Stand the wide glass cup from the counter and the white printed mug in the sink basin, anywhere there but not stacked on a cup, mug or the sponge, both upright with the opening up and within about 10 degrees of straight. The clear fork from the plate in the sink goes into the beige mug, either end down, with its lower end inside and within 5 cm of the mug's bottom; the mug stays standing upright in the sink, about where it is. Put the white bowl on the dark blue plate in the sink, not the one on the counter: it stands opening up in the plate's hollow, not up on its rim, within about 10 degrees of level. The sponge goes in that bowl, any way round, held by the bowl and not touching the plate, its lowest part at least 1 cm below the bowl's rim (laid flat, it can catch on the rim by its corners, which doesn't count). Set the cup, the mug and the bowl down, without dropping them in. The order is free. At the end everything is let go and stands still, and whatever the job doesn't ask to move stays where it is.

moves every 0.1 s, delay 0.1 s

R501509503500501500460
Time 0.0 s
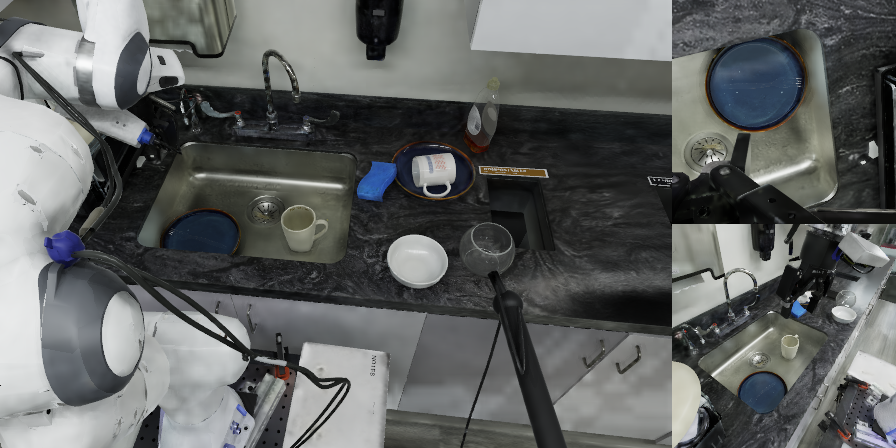C552 R402658418478597513408475531088e429595289

R502518505499502500460
R504540513498508502460
R505558521496513503460
R507572527493522505470
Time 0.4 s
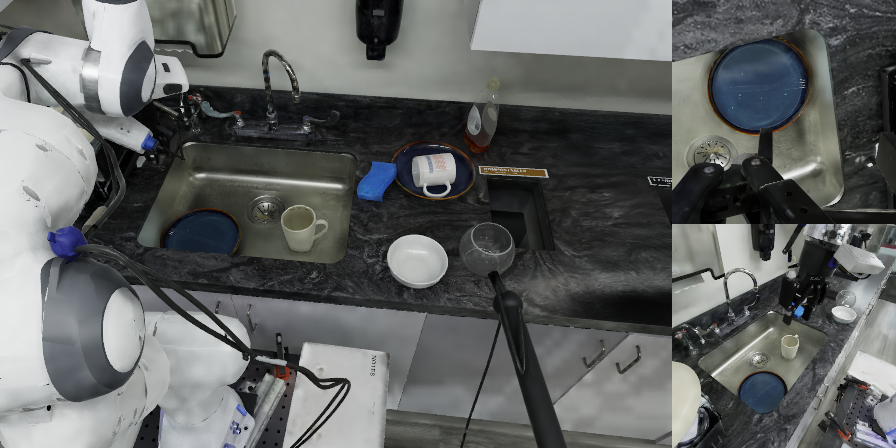C552 R403664419478597513409475534060e429594291

R508578530490528507479
R509575531489533508489
R509571531488535508500
R508566529488536508500
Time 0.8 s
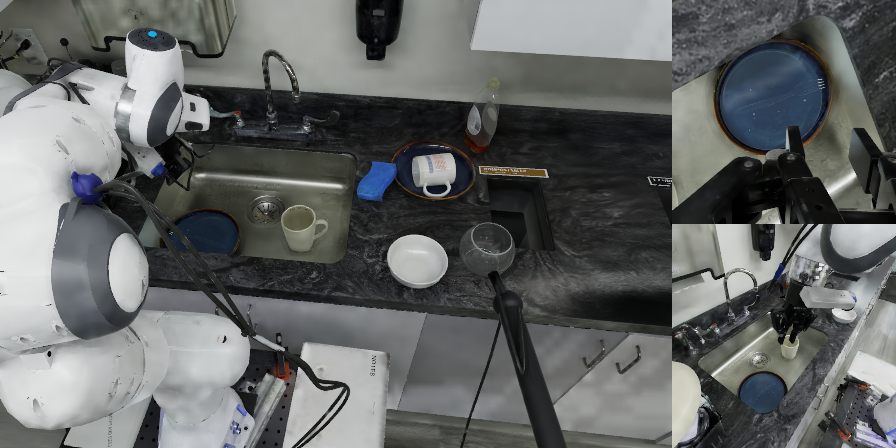C552 R405686426475596510423474558034e428590304

R507563528488537508500
R506561527488537508500
R506561526488537508500
R506562525488537508500
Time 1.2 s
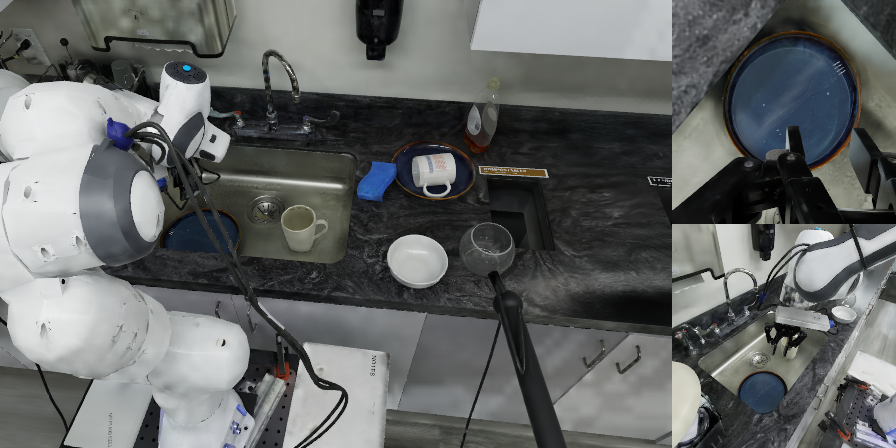C552 R407704432471595508451478584034e429588321

R505563525488537509500
R504566524488537509500
R503569525488537509500
R501575525488536509500
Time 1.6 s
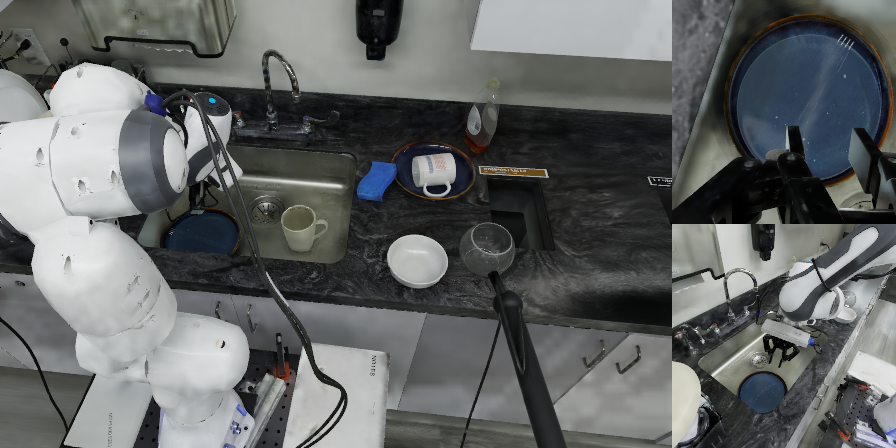C552 R409723437466594509486486598034e431590339

R499581524488534508500
R497579522490528507500
R495577520493522506500
R495558518496515504500
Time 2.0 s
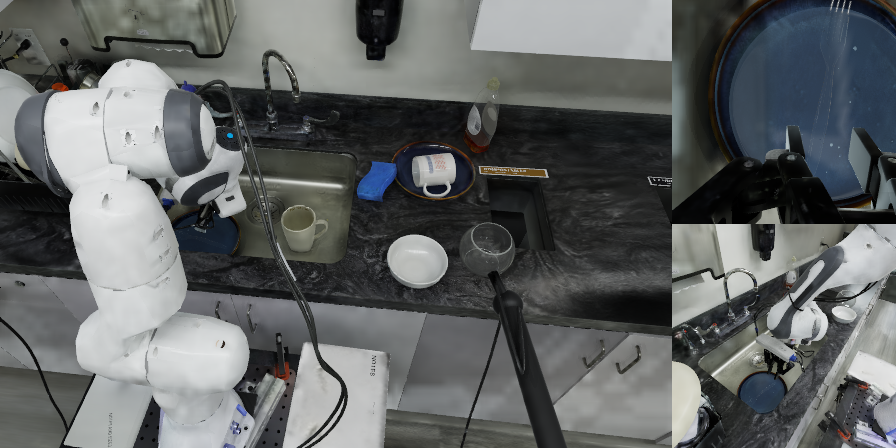C552 R409745440463592510518497598034e433597359

R496541516498508503500
R498521515500504502500
R499508513
R500501511
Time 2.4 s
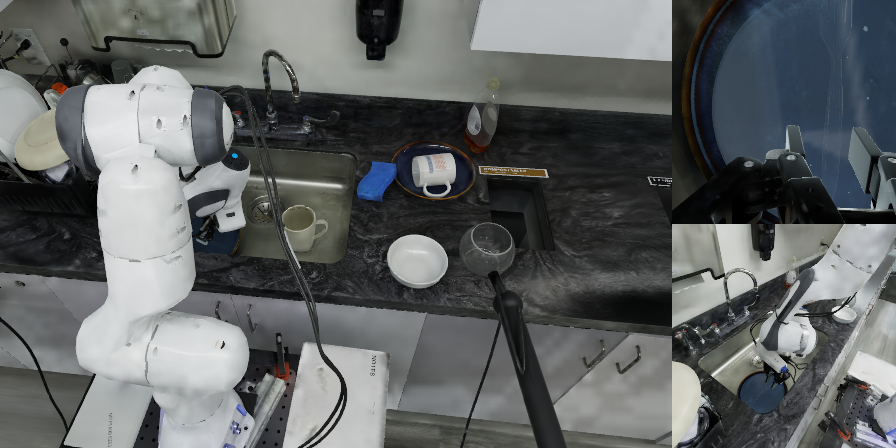C552 R408758441462592509527502596034e435604372

R501498509
R501499508
R501499507
R501500505
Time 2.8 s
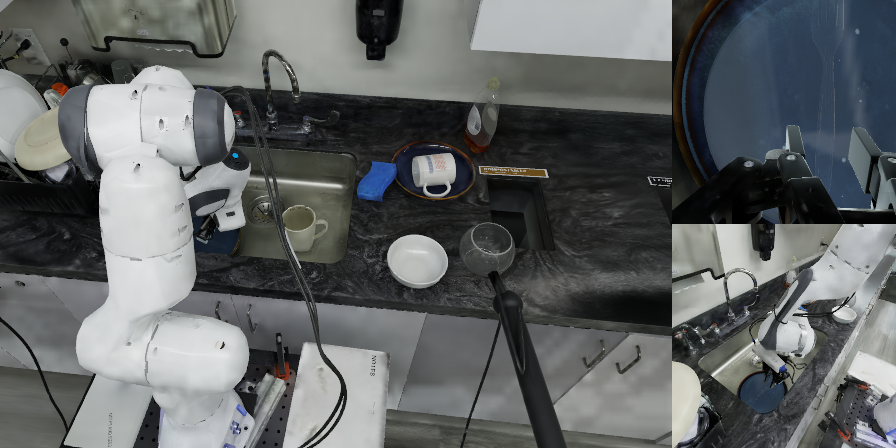C552 R408758443461592510528502596034e435605372

R501501503
R500501502
hold
hold
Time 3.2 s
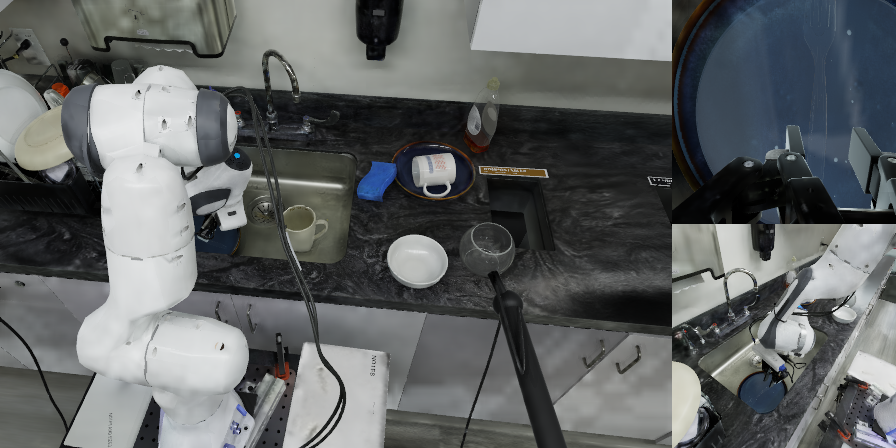C552 R408758444461591511528500596034e436605373

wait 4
R499508500
R498515501
R497525502
R496532503
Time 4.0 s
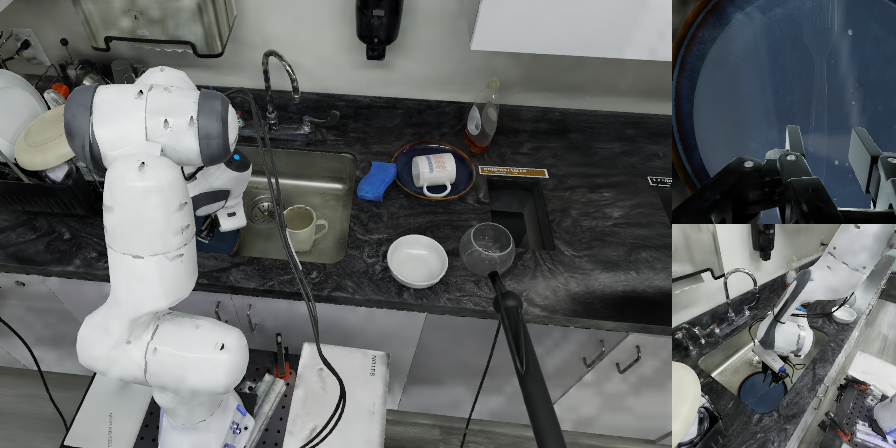C552 R408760444461591511528500596034e436606374

R496529504
R497524504
R498516504
R499510504
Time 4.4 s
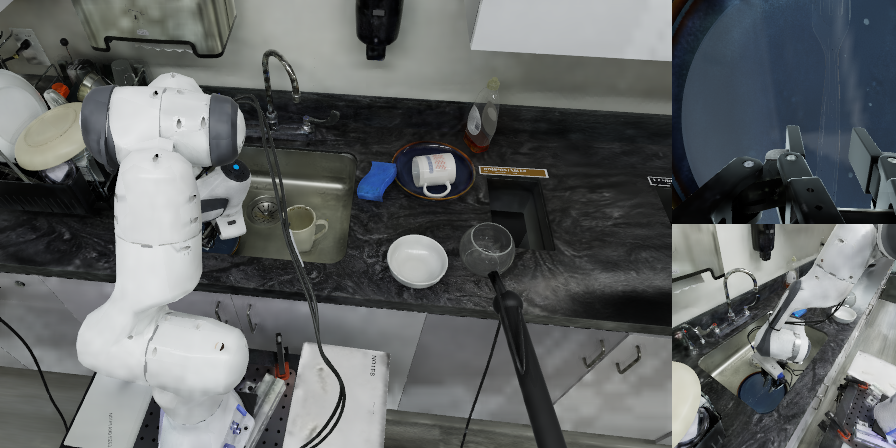C552 R407767444461592511528501596034e437611380

R500506503
R500503503
R500500500
hold
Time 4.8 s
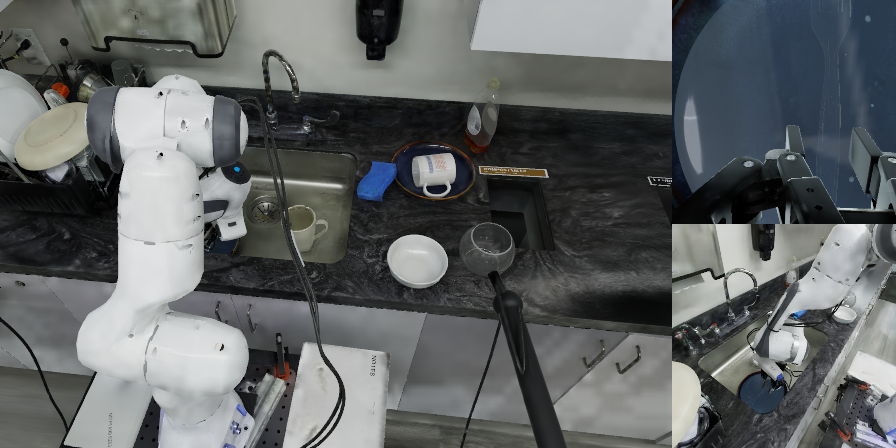C552 R406769444461591511528501596034e437613381

hold
hold
R501501500500500500466
R501502501500500500466
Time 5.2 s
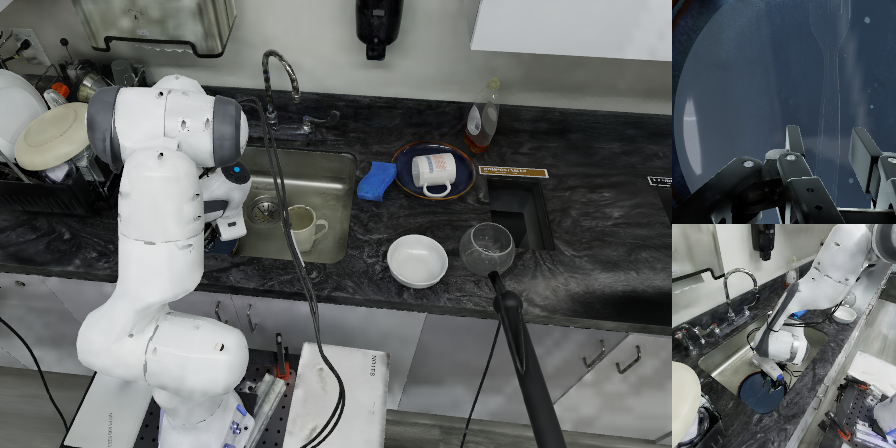C552 R406769444461591511528500596032e437613381

R501502501500500500469
R501503500500500500479
R501503500500500500487
R501503500500500500487
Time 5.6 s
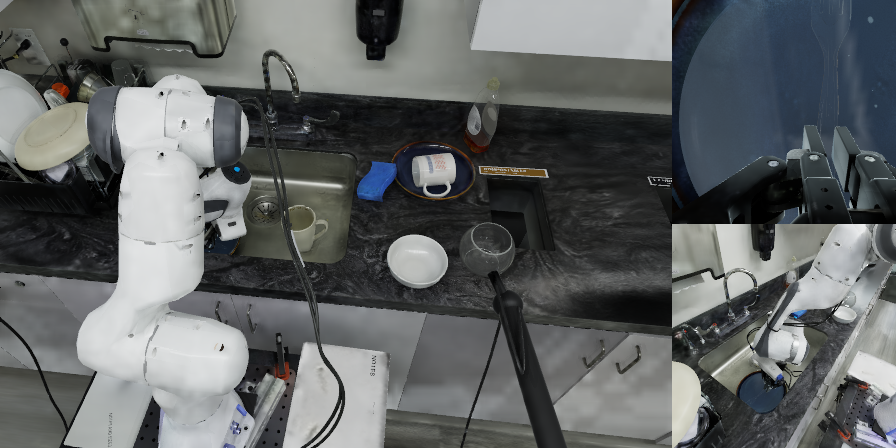C552 R406769445461591511528500596013e437613381

R502497500500500500487
R502492500
R505476500
R507461499
R508455498
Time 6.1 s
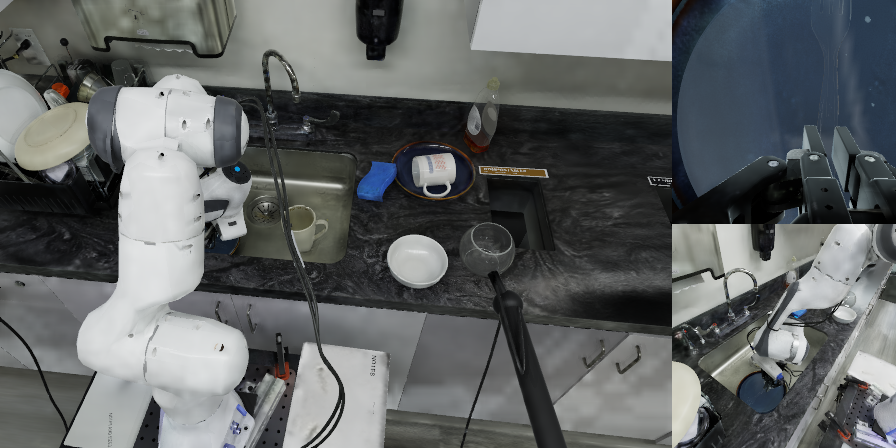C552 R407768446461591512528499596013e437612380

R507455493
R504465488497500500490
R501476485496500500490
R499485484496500500490
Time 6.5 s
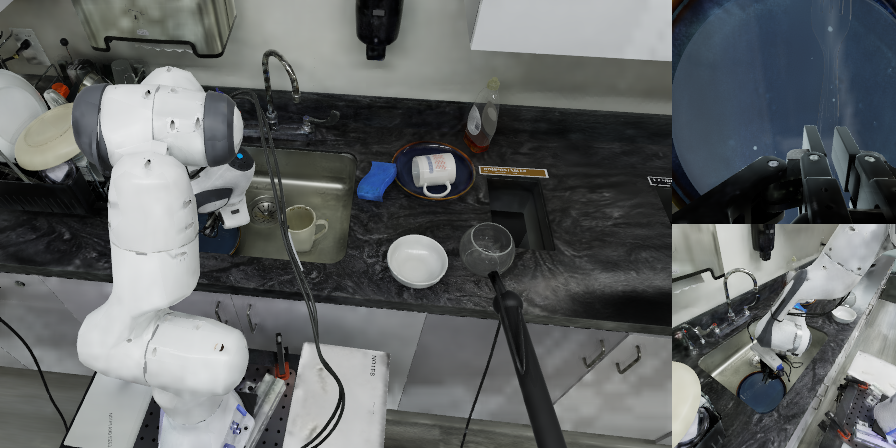C552 R409759448461591514527497596013e437607375

R497490485496500500490
R497491487496500500490
R497491488496500500490
R498490491
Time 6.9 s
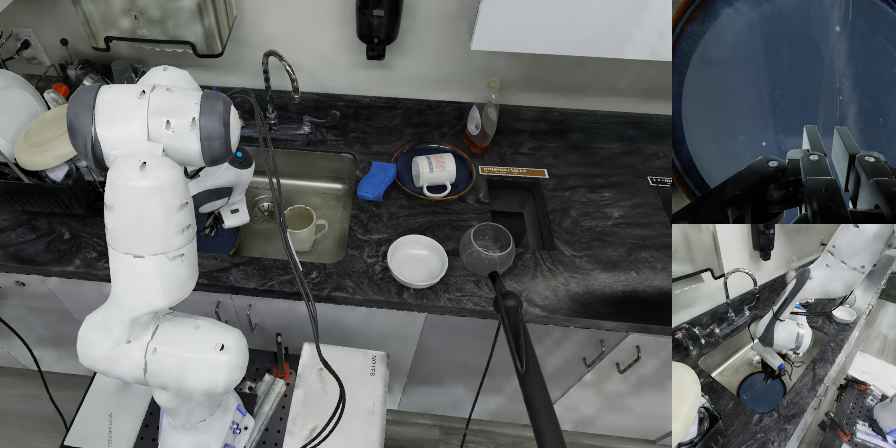C552 R409758446461591512527499596013e436606373

R499491494
R500494496
R500498498
hold
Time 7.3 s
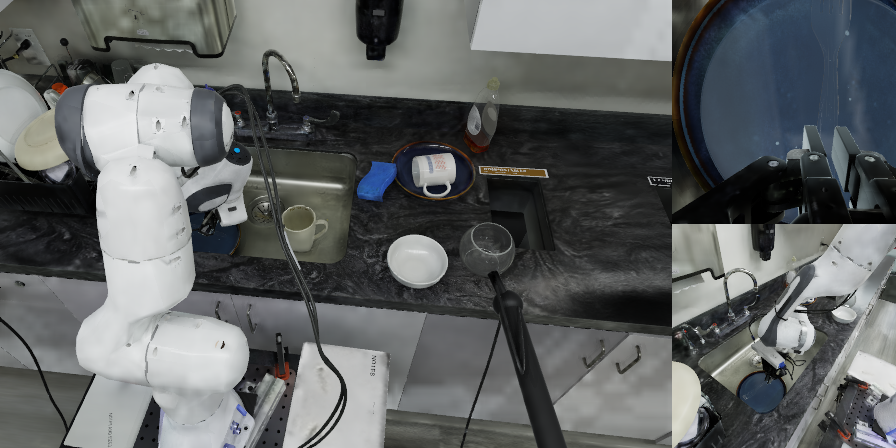C552 R409755444461592510527500596013e435604371

R500503501
R500503502
R500503502
R500503502
R500503502
R500503502
R500503502
R500503503
R500502503
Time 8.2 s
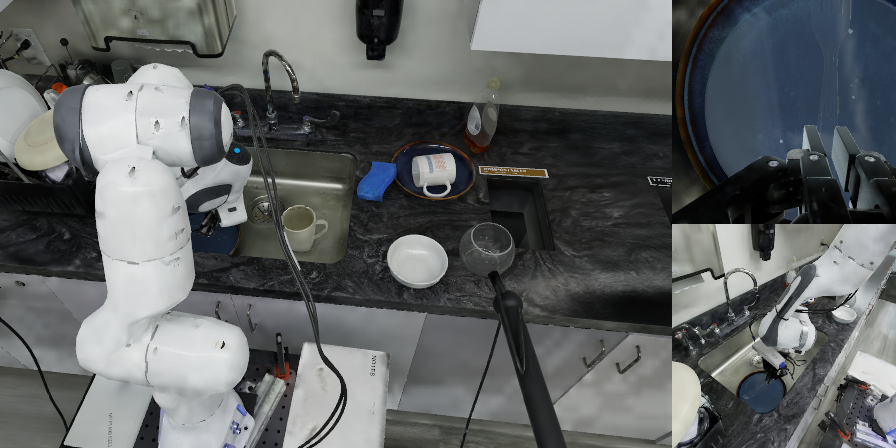C552 R409755444461592510527501596013e435603370

R500502503
R500501504
R500500503
R500500502
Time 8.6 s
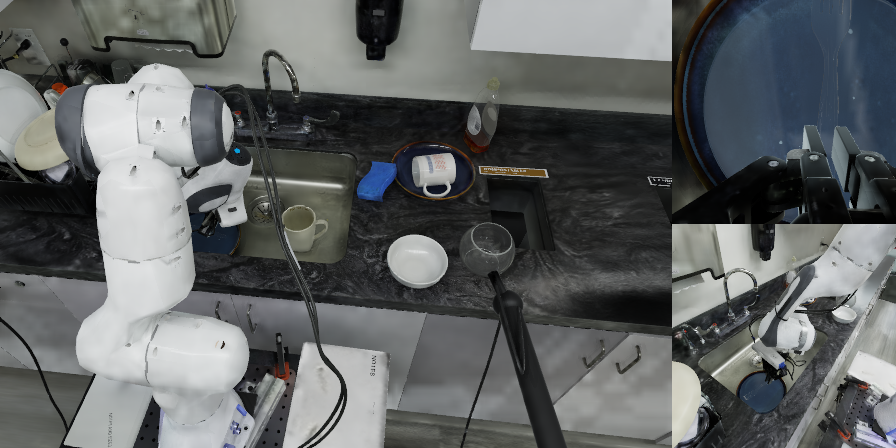C552 R409756444461592510527501596013e435604371

hold
hold
hold
R508493500
R514486501
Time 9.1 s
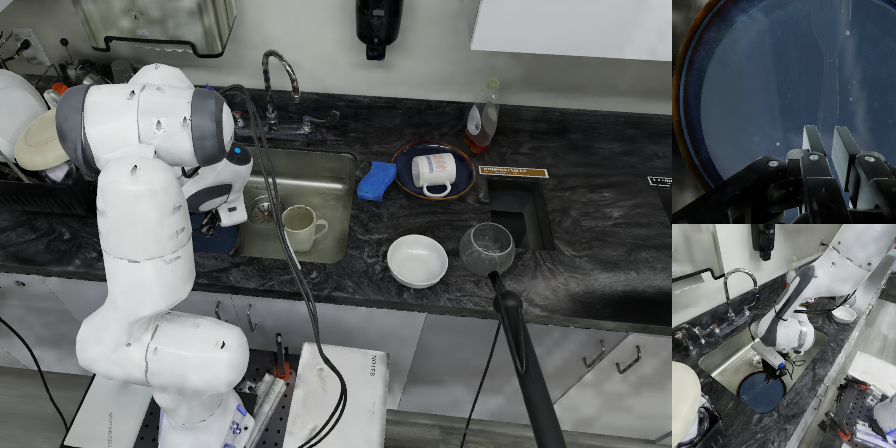C552 R409756445461592510527501596013e435604371

R532471502499500496490
R546455502498500492490
R560444503496500485490
R566438502495500479490
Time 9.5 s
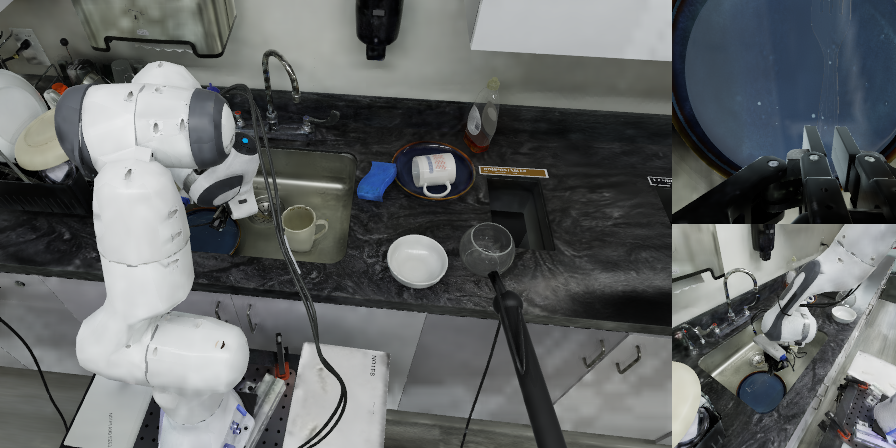C552 R420751447467594509525500597013e436602368

R566438500493500474490
R564441499492501470490
R561443499492501468490
R559444499492501467490
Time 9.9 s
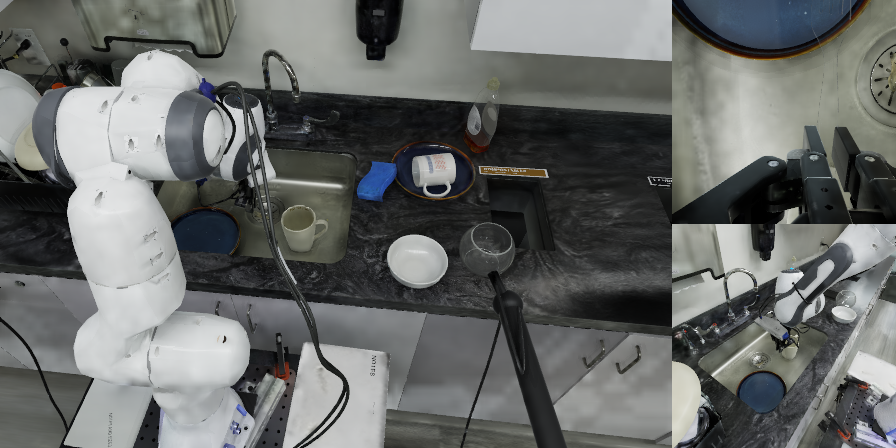C552 R440737449491600503523499597013e436596358

R556442498492500466490
R554439497492500465490
R553438496492500465490
R552438494492500465490
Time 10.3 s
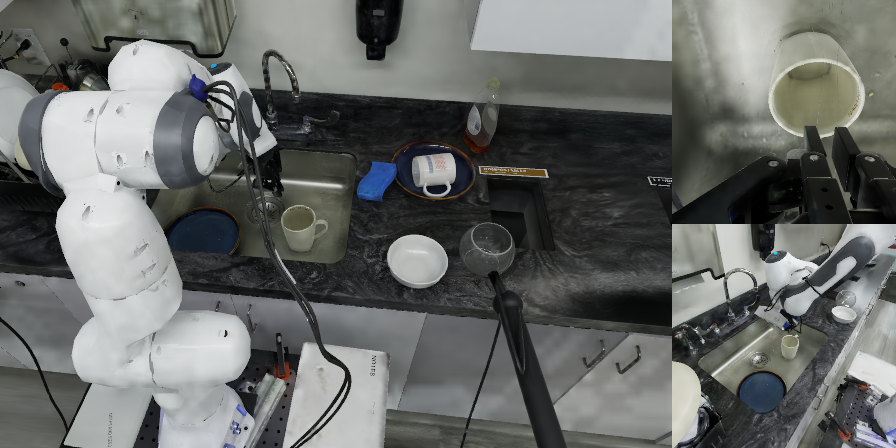C552 R462719449532595494521499598013e435593352

R548463494493499467490
R543488494493499468490
R527528495494499473490
R514560499494499477490
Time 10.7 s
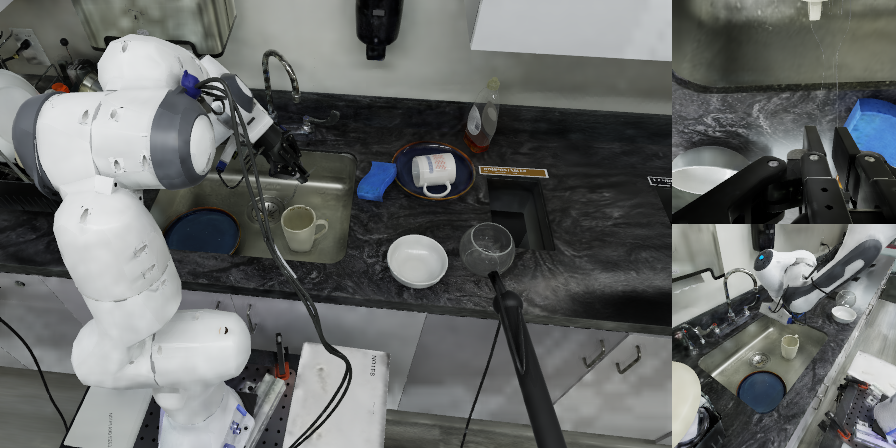C552 R479708448562577489519499598013e434594354

R500580501495500484490
R494586502496500490490
R491573507498500495490
R491558510
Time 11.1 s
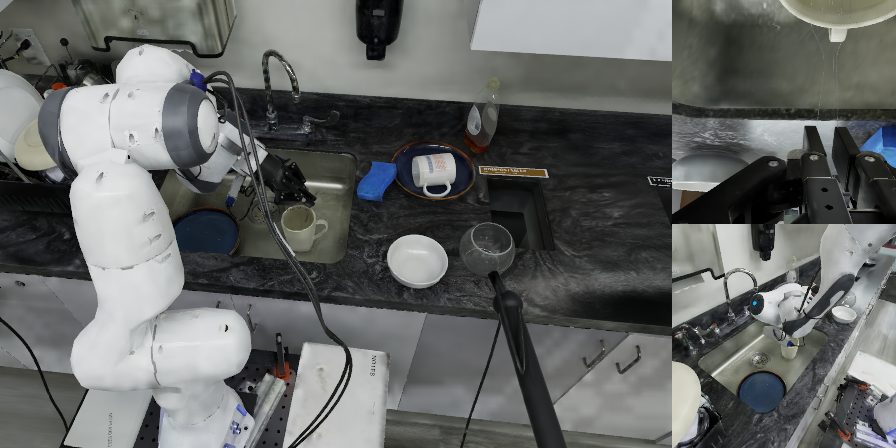C552 R481729445575565485519501598013e431602368

R493537511
R494521510
R494510509
R494504507
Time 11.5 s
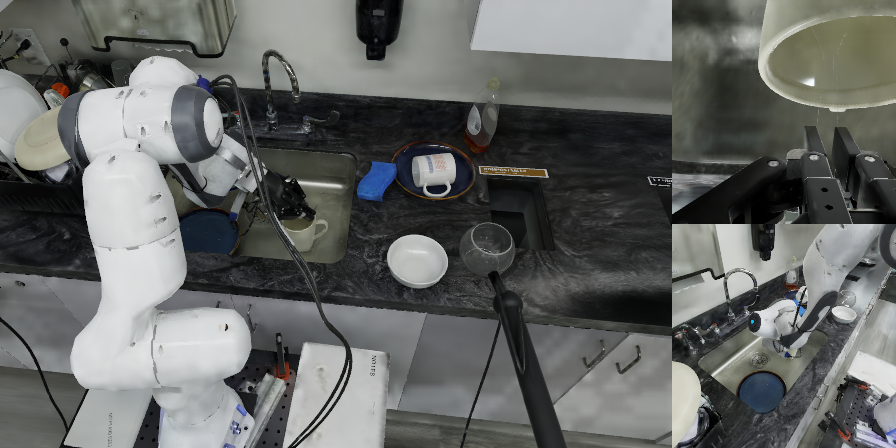C552 R480741446576563484519502598013e430609378

R494502506
R494502504
R493502504
R493502504
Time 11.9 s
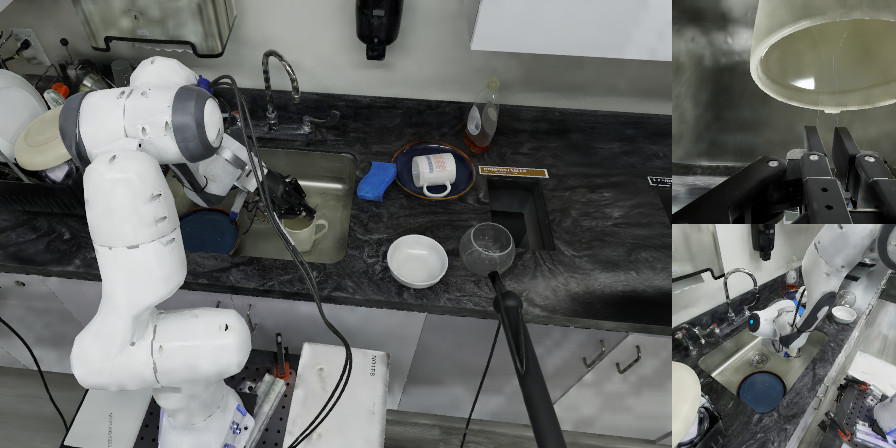C552 R480741447576563484519501598013e429610378

R494502502
R496501501
R498501499
R499501498
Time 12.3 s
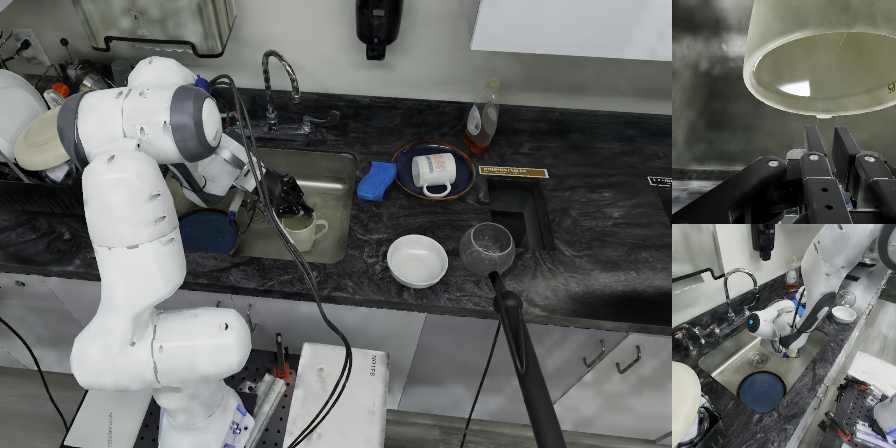C552 R479741448576564486518501598013e429610378

R500501498
R500501497
R499501497
R499501498
R499500498
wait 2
R499499499500500500515
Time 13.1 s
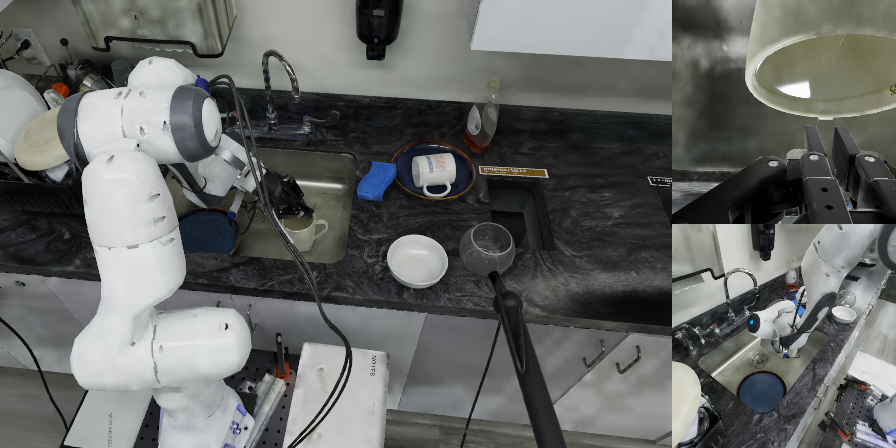C552 R479742448576564486518501598013e429610378

R499499499500500500515
R499499500500500500515
R500499500500500500506
R497490500
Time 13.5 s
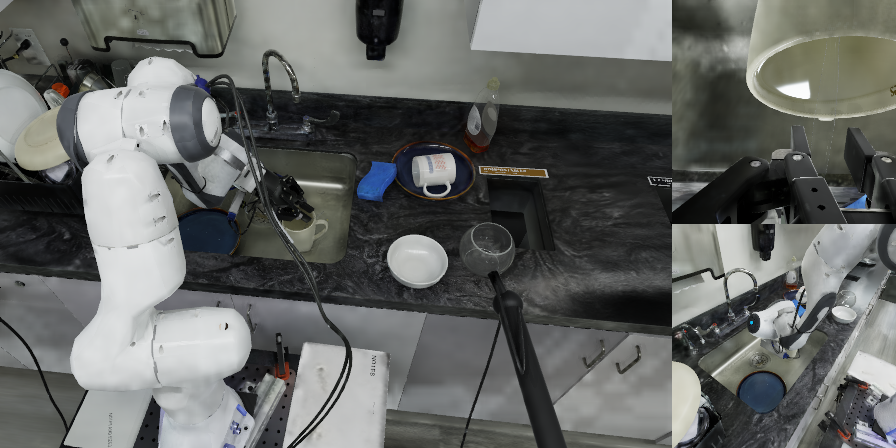C552 R479742448576564486518501598028e429610378

R494481500500500501500
R499461497499501506500
R506443492498501511500
R528434481496500518500
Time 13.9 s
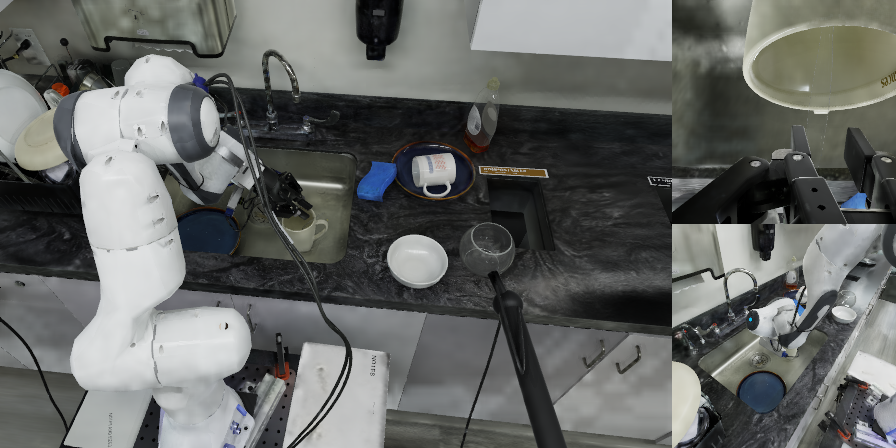C552 R478738449574566486519500598028e430607375

R548431471495500524500
R565440464494499530500
R572450462495499534500
R574461463495498536500
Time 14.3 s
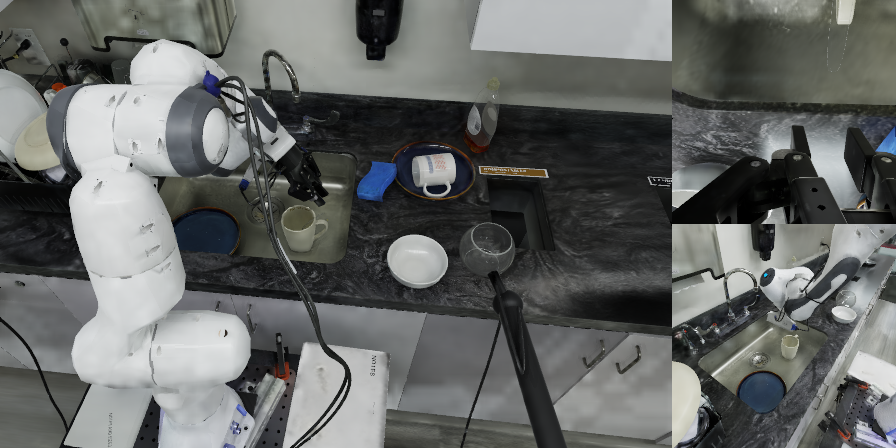C552 R491720443556581480522509597028e437598361

R573469466496497536500
R574477472496497534500
R577483476495497532500
R578493477494497528500
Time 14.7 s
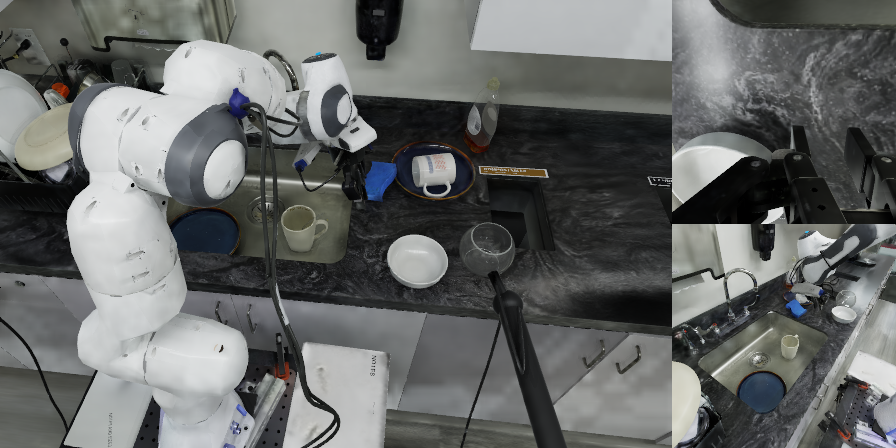C552 R514711431523595478518518597028e447595353

R580503481494496525500
R571519484494496518500
R561529487495496512500
R539530493495496508500
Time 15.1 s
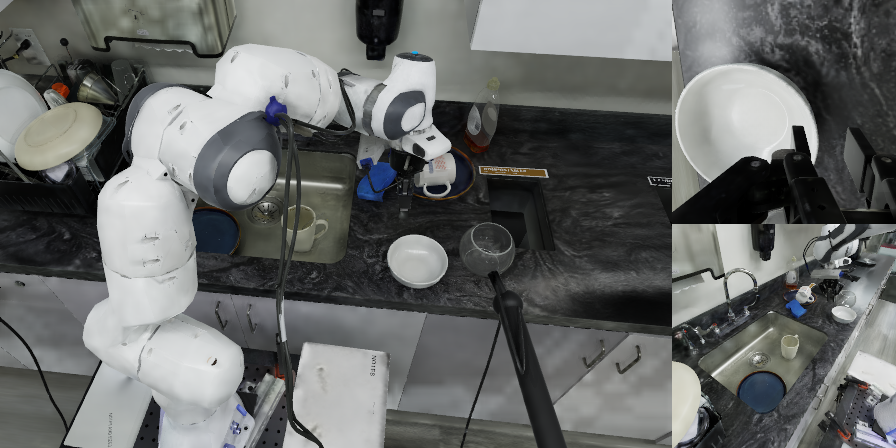C552 R537710422502597476514524596028e456600359

R521525497496497505500
R509514502497497504500
R504505504498497503500
R503499503499497503500
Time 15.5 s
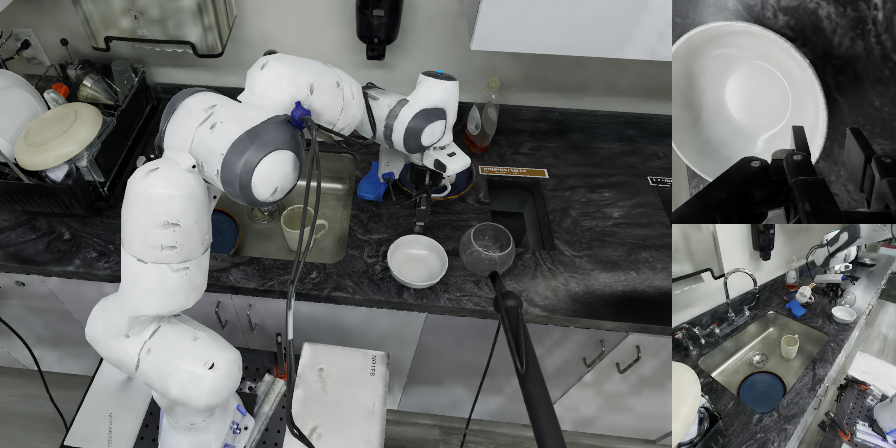C552 R544718420499596473512527596028e462606364

R503498502499497503500
R502498502499498503500
R502499501498498503500
R502500500498498502500
